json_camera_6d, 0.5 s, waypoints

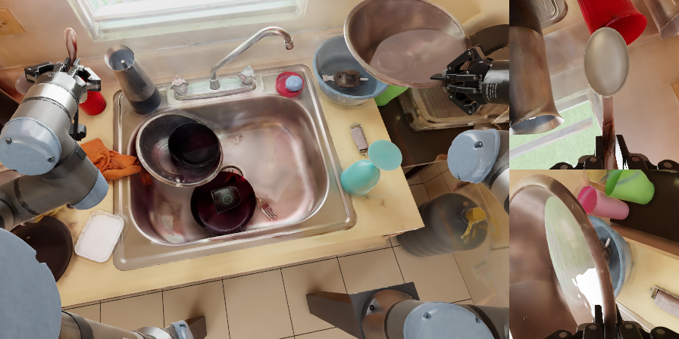R 393 -192 611, -32 -32 89, 32 85 42, 11. L -404 -233 637, -24 -67 70, -93 -6 -36, 15. Camera 895, 0 -37 -93
{"right": {"position": [0.393, -0.192, 0.611], "rotation": [0.894, -0.415, 0.168, 0.316, 0.851, 0.419], "gripper": 0.011}, "left": {"position": [-0.404, -0.233, 0.637], "rotation": [-0.284, 0.739, 0.611, -0.930, -0.055, -0.364], "gripper": 0.015}}

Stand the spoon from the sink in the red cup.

{"right": {"position": [0.394, -0.191, 0.611], "rotation": [0.894, -0.415, 0.169, 0.317, 0.851, 0.418], "gripper": 0.000}, "left": {"position": [-0.495, -0.280, 0.706], "rotation": [0.077, 0.630, 0.773, -0.964, 0.246, -0.104], "gripper": 0.000}}
